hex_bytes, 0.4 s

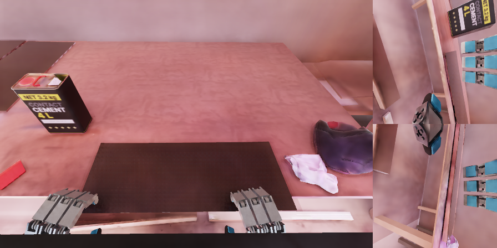R 153 593 157, -9 71 70, -40 62 -68, 70, tips -101 -54 143, -118 -138 144, -92 -157 141, -65 -174 139. L -278 580 147, 5 73 68, -31 -64 71, 66, tips -102 57 140, -113 137 142, -85 153 141, -55 164 136. Base. Head 0 47. Camera 603, 0 73 68, 100 -1 0

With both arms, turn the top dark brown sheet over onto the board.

8008008008008008007F78008008008008008008008008008008008006E77948377DE8077EB875800800800800800800800800800800800800800800800800800
